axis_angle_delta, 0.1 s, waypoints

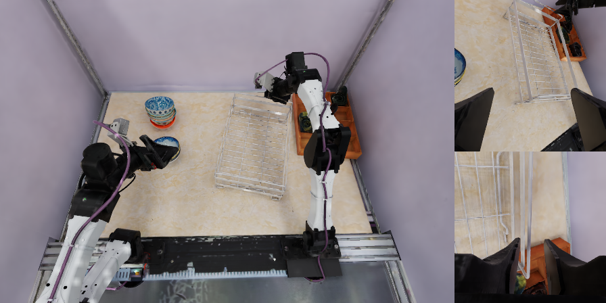R 567 -223 172, 49 39 -78, 87 -20 44, 31. L 246 176 292, 81 -55 -21, -33 -72 61, 91. Camera -137 7 924, 51 -3 -86, -3 -100 2

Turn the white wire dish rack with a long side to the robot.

right position: 1.0 0.1 -2.7; rotation: 0.64 0.65 -0.41 0.9; gripper: 3.1
left position: 0.0 0.0 0.0
